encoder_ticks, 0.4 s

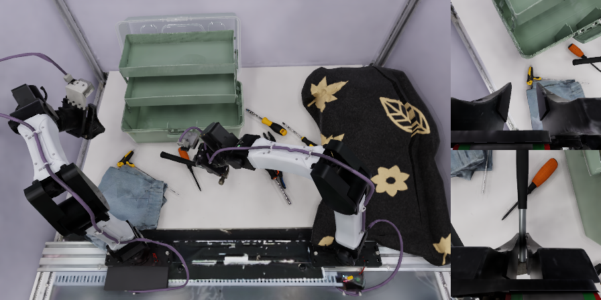R joints 56 110 78 -20 -6 -13, 255 97 91, 25 58 -78, 94 -34 5, 12. L joints 35 89 82 -56 40 51, 338 436 222, 66 -33 -67, -44 -90 0, 43. Camera -175 10 948, 50 4 -86, 1 -100 -4
2680,3302,2938,1821,1979,1903,12,2448,3062,2985,1415,2504,2631,43

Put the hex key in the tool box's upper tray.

2555,3005,2772,1793,1946,1901,0,2351,3179,2887,1526,2397,2701,44
